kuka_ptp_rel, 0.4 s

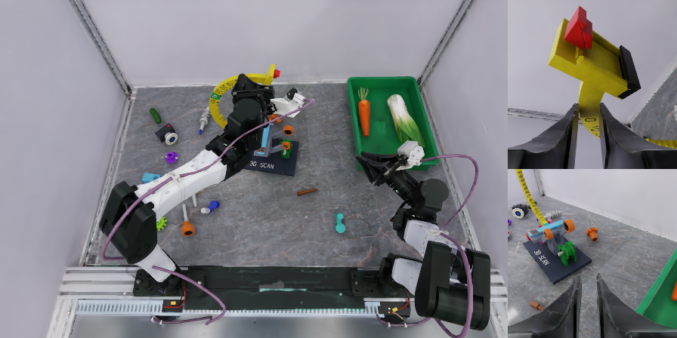R joints -14 65 11 69 -53 11, 296 -233 202, 75 64 14, 65 -76 0, 13. L joints -42 93 73 21 -36 76, 431 74 350, 99 -13 2, -2 -26 -96, 20. Camera -149 24 948, 48 4 -88, 1 -100 -4

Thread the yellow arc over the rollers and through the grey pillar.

R: GRIP(12.8)
L: PTP_REL {A1 0.66, A2 -0.80, A3 0.37, A4 -0.74, A5 -1.00, A6 0.90}
L: GRIP(4.3)
